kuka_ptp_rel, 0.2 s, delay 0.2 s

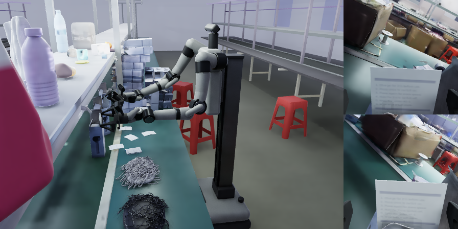R joints -25 13 -26 -61 3 -26 -18, 693 -33 213, 73 68 -1, 62 -66 42, 87. L joints -3 12 6 -90 37 4 -5, 696 287 216, 100 0 -1, 0 -91 42, 88. Torso joints 640. Base. Camera 519 1664 733, -13 -93 -34, -99 14 0

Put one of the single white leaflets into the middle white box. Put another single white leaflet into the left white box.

R: PTP_REL {A1 1.72, A2 6.63, A3 -3.16, A4 -8.61, A5 3.46, A6 2.49, A7 2.51}
R: GRIP(87.8)
L: PTP_REL {A1 4.47, A2 2.19, A3 0.27, A4 -7.30, A5 1.56, A6 2.07, A7 1.96}
L: GRIP(88.4)
